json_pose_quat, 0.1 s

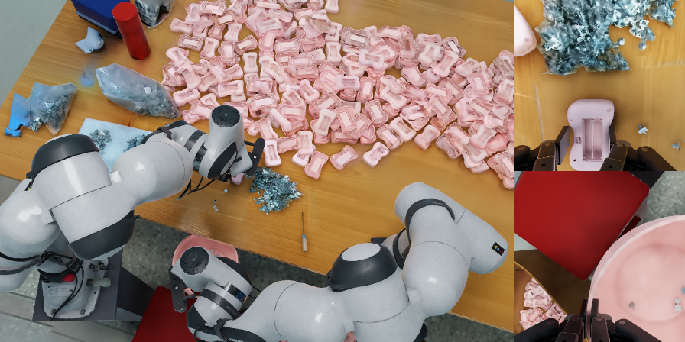R -86 87 -64, -9 -3 -100, 97 21 -9, 7. L 277 28 22, 1 0 -100, -95 31 0, 47. Camera -264 -29 1292, 39 -2 -92, -2 -100 1
{"right": {"position": [-0.086, 0.087, -0.064], "rotation": [0.025, -0.629, -0.776, 0.039], "gripper": 0.007}, "left": {"position": [0.277, 0.028, 0.022], "rotation": [0.003, -0.587, 0.810, 0.000], "gripper": 0.047}}

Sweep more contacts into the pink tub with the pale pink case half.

{"right": {"position": [-0.085, 0.090, -0.066], "rotation": [0.023, -0.629, -0.776, 0.038], "gripper": 0.000}, "left": {"position": [0.278, 0.028, 0.020], "rotation": [0.004, -0.586, 0.810, 0.003]}}
